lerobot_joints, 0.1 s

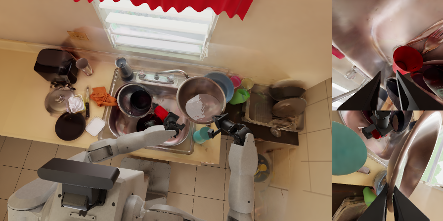R joints 22 -51 -26 115 21 36 62, 468 -424 369, 52 49 -70, 55 44 71, 9. L joints 26 2 -68 -80 -97 44 77, 514 -182 126, 64 13 -76, -72 45 -53, 34. Camera 198 -197 1304, 28 4 -96, 14 -99 0
{"right_j1.pos": 21.7, "right_j2.pos": -50.7, "right_j3.pos": -26.0, "right_j4.pos": 114.9, "right_j5.pos": 21.3, "right_j6.pos": 35.6, "right_j7.pos": 62.1, "right_grip.pos": 10, "left_j1.pos": 25.9, "left_j2.pos": 1.7, "left_j3.pos": -67.6, "left_j4.pos": -80.1, "left_j5.pos": -97.3, "left_j6.pos": 44.1, "left_j7.pos": 77.1, "left_grip.pos": 38}

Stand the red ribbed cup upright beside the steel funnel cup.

{"right_j1.pos": 22.1, "right_j2.pos": -51.0, "right_j3.pos": -26.1, "right_j4.pos": 114.8, "right_j5.pos": 21.2, "right_j6.pos": 35.4, "right_j7.pos": 61.3, "right_grip.pos": 0, "left_j1.pos": 23.1, "left_j2.pos": -0.2, "left_j3.pos": -64.7, "left_j4.pos": -78.5, "left_j5.pos": -99.8, "left_j6.pos": 42.9, "left_j7.pos": 75.3, "left_grip.pos": 37}
